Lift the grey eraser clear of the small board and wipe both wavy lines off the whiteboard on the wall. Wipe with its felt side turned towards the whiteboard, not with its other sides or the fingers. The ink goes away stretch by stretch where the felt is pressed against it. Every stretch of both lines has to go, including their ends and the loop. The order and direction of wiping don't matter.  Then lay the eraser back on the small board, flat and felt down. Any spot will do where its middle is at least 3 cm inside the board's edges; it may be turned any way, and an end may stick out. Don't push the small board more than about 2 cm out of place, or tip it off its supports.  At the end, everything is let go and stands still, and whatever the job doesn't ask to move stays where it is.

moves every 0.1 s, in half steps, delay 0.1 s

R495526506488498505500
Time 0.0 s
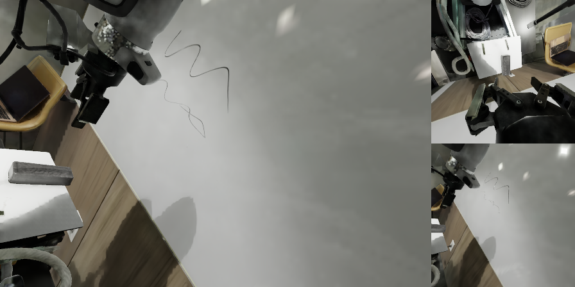C514 R443558365477596518436471571089e379449274

R491550511474494512500
R487572518462492517500
R489582525453492521500
R494586529449492523500
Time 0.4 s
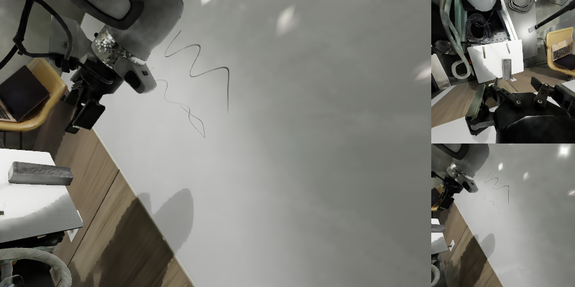C514 R441563365473596512436473572089e383448279

R497586531448492521500
R500586531448490521500
R500586531448490521500
R498580530451492521500
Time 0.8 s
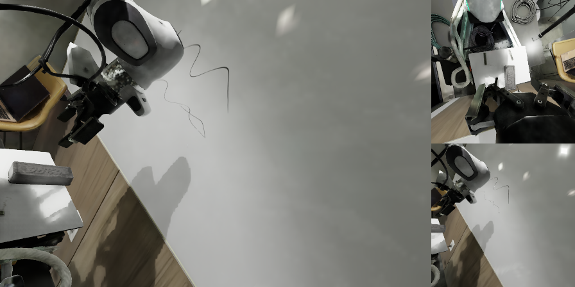C514 R438575368463592489435483574089e397447299

R501570527456494518500
R502558525463494516500
R507534519474496509500
R507524516478496507500
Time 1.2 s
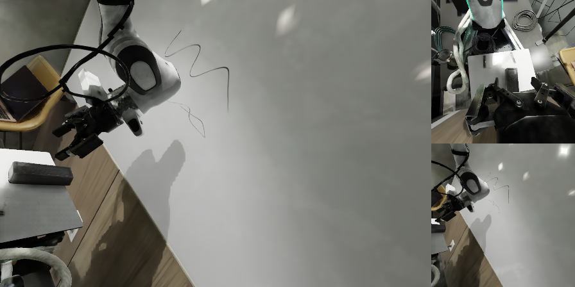C514 R436588371455583468433492574089e410453320

R505516512479496506500
R502512510480498504500
R501512511482498506500
R502512510483498504500
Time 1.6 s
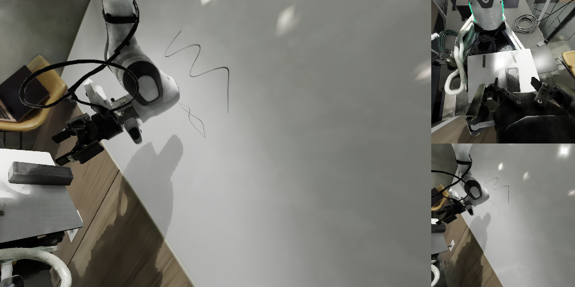C514 R436592372453579461432495573089e414457328

R502512510483498504500
R502512510483498504500
R502508507485498503500
R502504507489498501500
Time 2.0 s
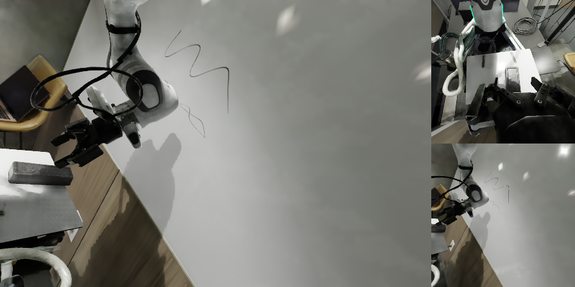C514 R435595373451575457432497573089e417460332

R503498505490498499500
R505492504493498499500
R503490503494500498500
R504488501
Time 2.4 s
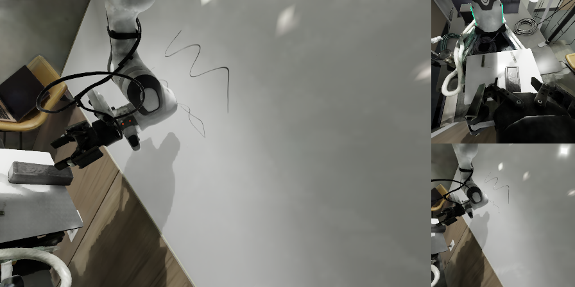C514 R435596374450574455431498573089e418462334

R502490501
R502494501
hold
hold
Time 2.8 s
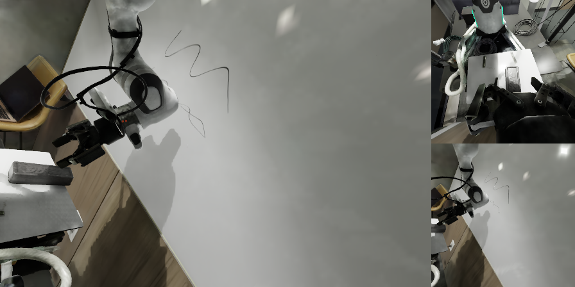C514 R436595374451574453431500573089e418462335

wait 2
R497522500
R496538502
R495546503500498500500
R496550507
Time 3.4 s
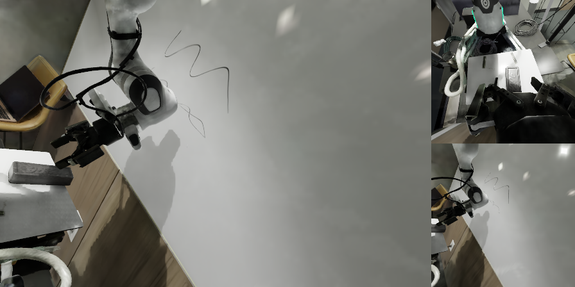C514 R435596373451573452431501573089e418463335

R501548511
R504544511
R507538511
R507530511507500498500
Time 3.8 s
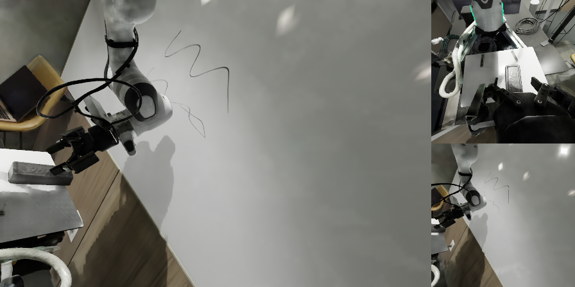C514 R434601373451572451431502572089e420466338

R507528511507500498500
R507528511507500498500
R505526510507500498500
R505524510506500500500
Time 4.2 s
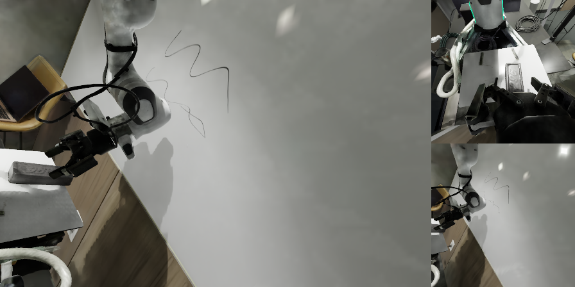C514 R435604373451572451431502572089e421467340

R505522510506500500500
R505520510507500498500
R505516510507500498500
R505514510507500498500
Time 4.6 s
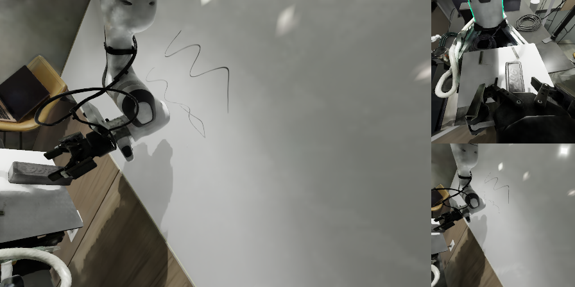C514 R435606373451572450431502572089e421468341

R504512508507500498500
R505512510507500498460
R502510507506500500460
R500506503504500501460
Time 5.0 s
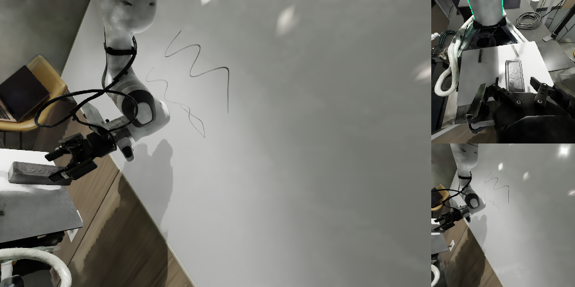C514 R435607374452573452431502572080e421468341

R497504500503500503460
R497502500503500503460
R496500499502500501460
R496500499502502501460
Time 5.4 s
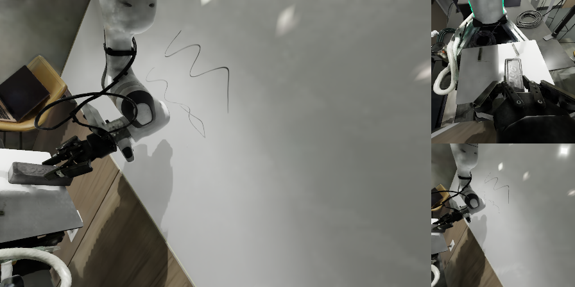C514 R436608375452573452430501572047e421468341

R496500499502502501460
R496500499502502501460
R496500499502502501460
R496500499
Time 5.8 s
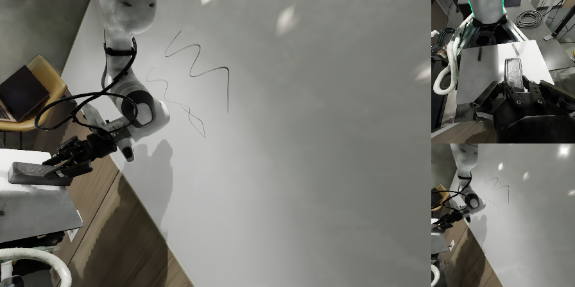C514 R436608375452573452431501572046e421468341

R496500499
R496500499
R496500499
R496500499
R497500497
R497500497
R497500497
R497500497
R497500497
R497500497
R497500497
R497470497
R496440499
R496394505511500491490
R495354506521498481490
R490322512529498472490
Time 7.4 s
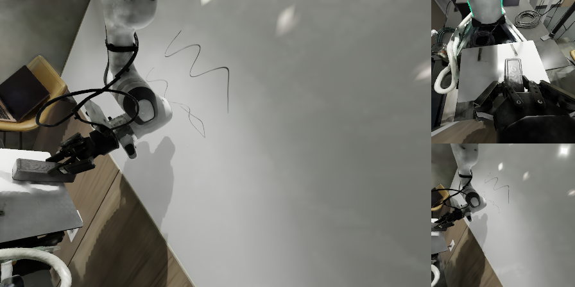C514 R436605376452575454431500572046e421467340

R486354504524498475490
R483356504525498471490
R484364515528498466490
R485358530531500461490
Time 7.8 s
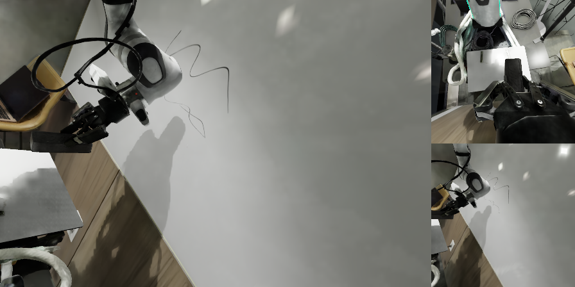C514 R436584380460585465430496571046e410454324

R485350545533500458490
R484346552536500455490
R484352562538500456490
R484358568538500456490
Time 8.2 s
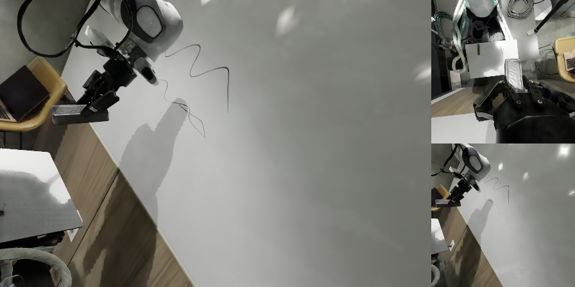C514 R434564390475595481428495570046e398448307

R485364574536500457490
R486368578536502457490
R487370583536502457490
R488368585536502457490
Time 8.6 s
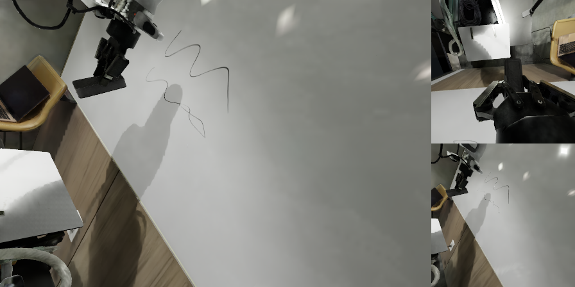C514 R431544403494600502426494567046e389446294

R490366589536502460490
R490362592536502460490
R491362594538502461490
R489362596538502461490
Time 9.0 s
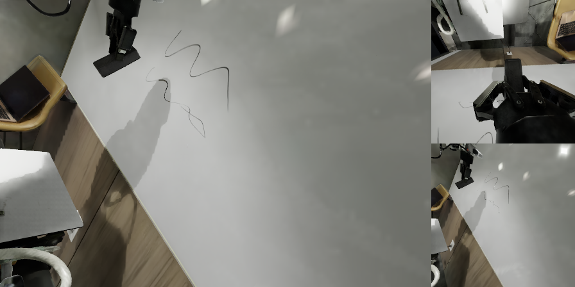C514 R428524419515596524424495565046e384447288

R489362596538502461490
R492360596538504461490
R497358597538504461490
R498358598538504461490
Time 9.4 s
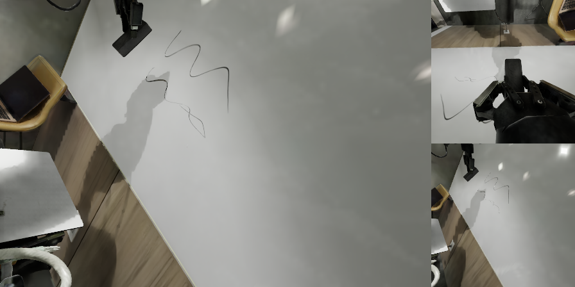C514 R424505433532584544423496563046e381447288

R498358601538504461490
R496360607540504463490
R496362612541502464490
R497362615540502466490
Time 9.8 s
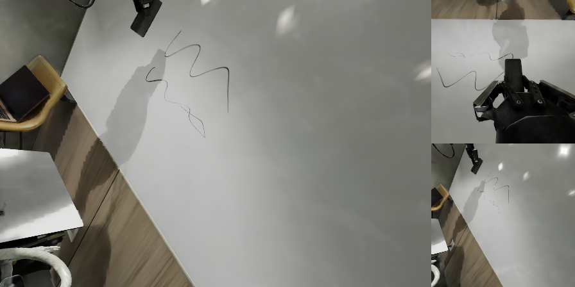C514 R421485447547566559422499562046e379447291

R504400585528502476490
R509434557518504489490
R514462533510504495490
R516472521507504498490
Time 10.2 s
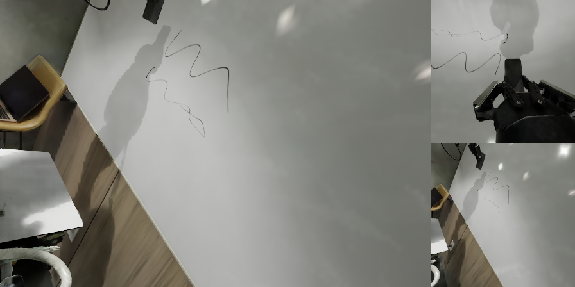C514 R419473457553552567421501562046e379447296

R514476514505504497490
R514478512505504497490
R511482509
R508490506
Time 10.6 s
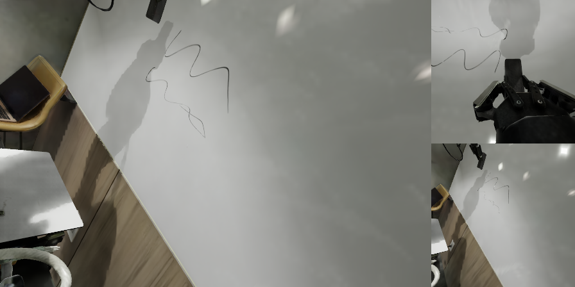C514 R421471458554550567422500562046e380447298

R505496504
hold
hold
R498502496
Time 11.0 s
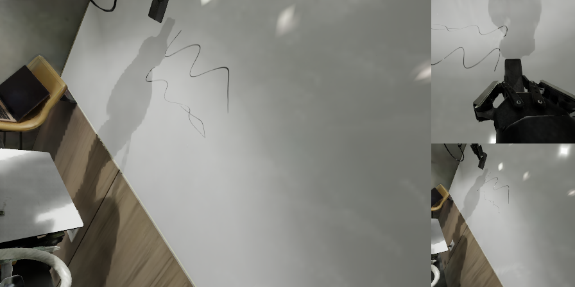C514 R421470460554549568422499563046e381447299

R500502494
R500500494
R502500494
R502500494
R501500496
R501500496
R498500496
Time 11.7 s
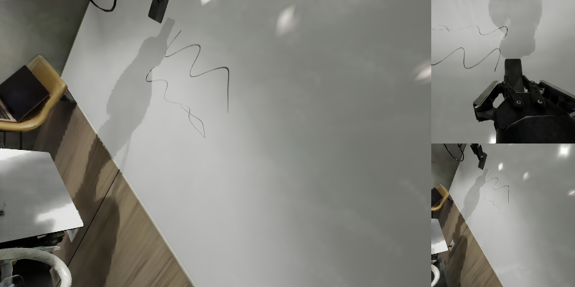C514 R421470460555550567422500563046e381447299

R498498496
R498498496
hold
hold
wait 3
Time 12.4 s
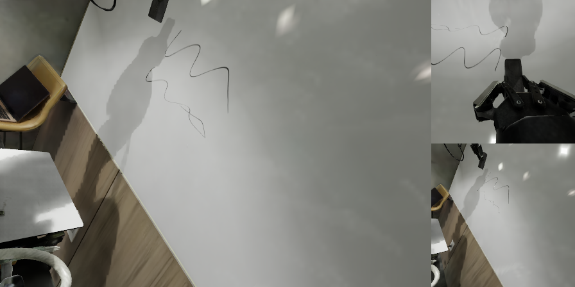C514 R422470459555550567423500563046e380447298

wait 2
R514530496496500505490
R531554492492500509490
R531552492492500509490
R541564492492498512490
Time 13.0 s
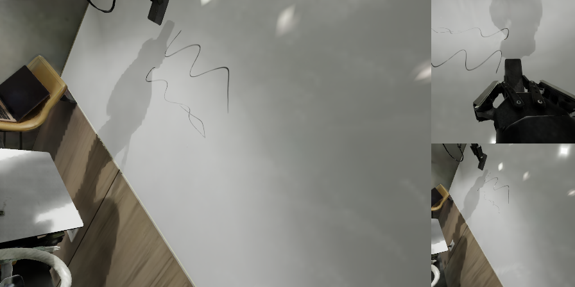C514 R423473458555552566423500564046e381447298

R544570495491496513490
R533556502494494510490
R536562504494492513490
R538568508494492513490
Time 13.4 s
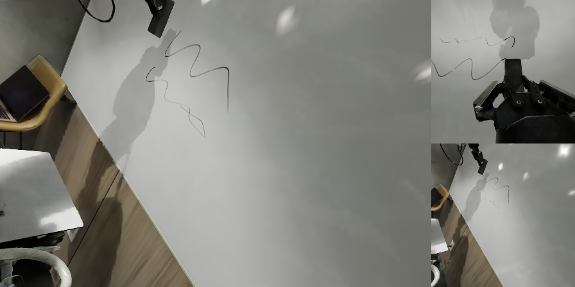C514 R429481456554557562425499566046e382447298

R531556510495492512490
R536550523498492509490
R537540531499490507490
R539536538499490507490
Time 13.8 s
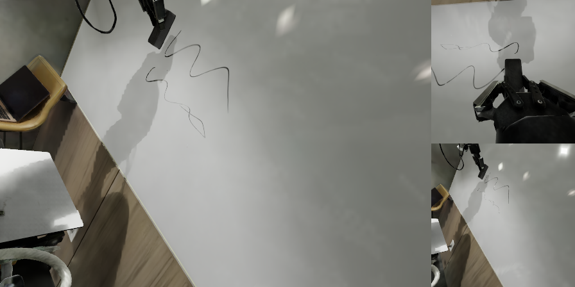C514 R435490455551562559425498567046e384447300

R531526534500492506490
R527512539502492504490
R523502544503492503490
R519496540504492501490
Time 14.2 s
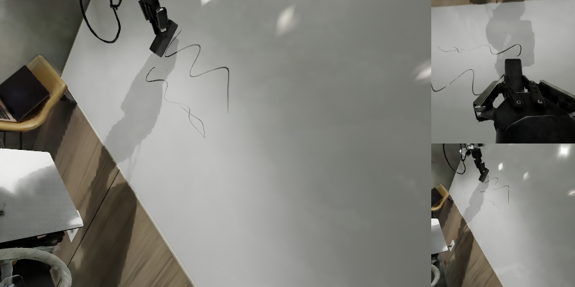C514 R438494457550564558425498566046e387447303

R520496538504492501490
R520496535504492501490
R520496535503492500490
R521496537503492500490
